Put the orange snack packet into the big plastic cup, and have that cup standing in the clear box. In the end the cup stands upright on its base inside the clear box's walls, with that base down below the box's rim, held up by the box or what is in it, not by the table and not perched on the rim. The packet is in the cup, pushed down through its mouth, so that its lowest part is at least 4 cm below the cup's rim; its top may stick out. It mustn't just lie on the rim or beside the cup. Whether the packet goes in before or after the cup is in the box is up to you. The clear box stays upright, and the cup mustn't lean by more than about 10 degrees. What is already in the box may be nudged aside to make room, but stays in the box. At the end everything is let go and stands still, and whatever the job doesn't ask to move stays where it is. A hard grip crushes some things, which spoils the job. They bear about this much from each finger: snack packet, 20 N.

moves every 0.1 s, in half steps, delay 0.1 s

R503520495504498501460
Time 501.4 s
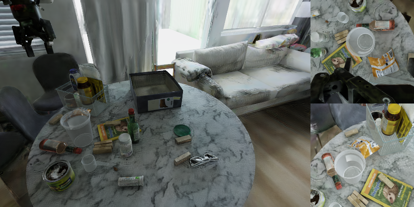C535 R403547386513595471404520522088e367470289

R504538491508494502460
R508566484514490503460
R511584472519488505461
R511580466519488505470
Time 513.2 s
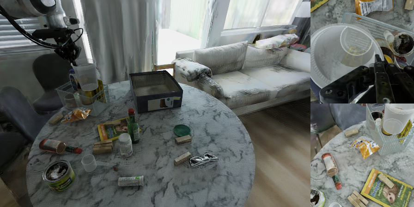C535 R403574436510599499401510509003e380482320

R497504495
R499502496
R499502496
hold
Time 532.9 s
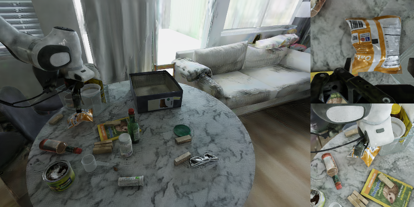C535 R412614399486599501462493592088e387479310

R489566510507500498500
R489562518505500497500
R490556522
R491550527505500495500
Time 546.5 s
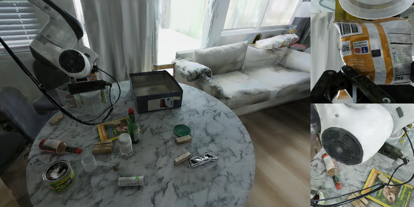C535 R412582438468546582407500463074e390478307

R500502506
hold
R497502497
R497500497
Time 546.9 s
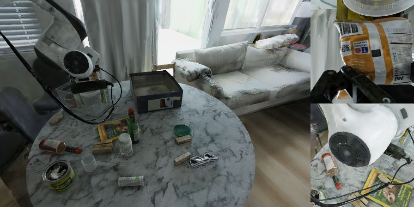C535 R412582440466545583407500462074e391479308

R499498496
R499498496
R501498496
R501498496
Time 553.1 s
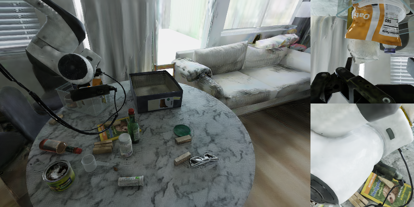C535 R420580423469547583407504464085e384474300

R495496497501498511500
R496494499502498509500
R500494498500498506500
R502496500
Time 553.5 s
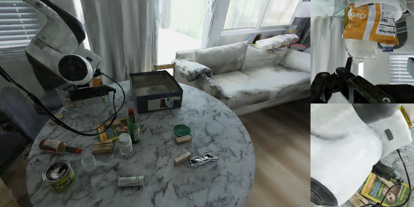C535 R419580422467546583407501463085e384474300

hold
R501498504
R501498504
R501498504
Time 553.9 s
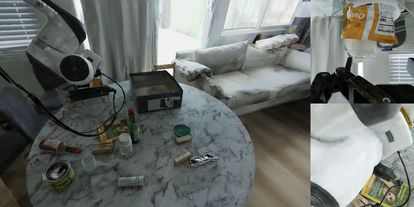C535 R420580422467546582407500463085e384474300

R501498504
R501498504
R501498504
hold
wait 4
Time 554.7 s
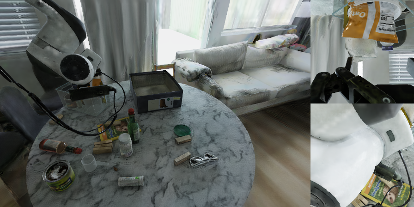C535 R420579422467546582407500463085e384474300

hold
hold
hold
hold
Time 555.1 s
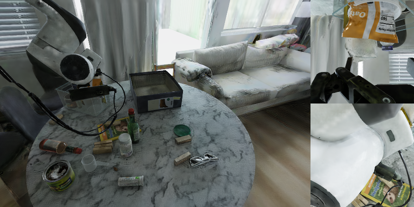C535 R420579422467546582407500463085e384474300

hold
hold
hold
hold
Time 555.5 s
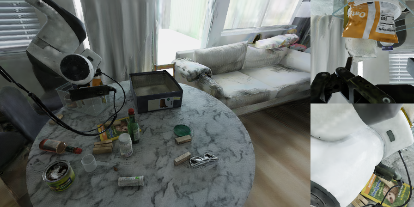C535 R420579422467546582407500463085e384474300

done
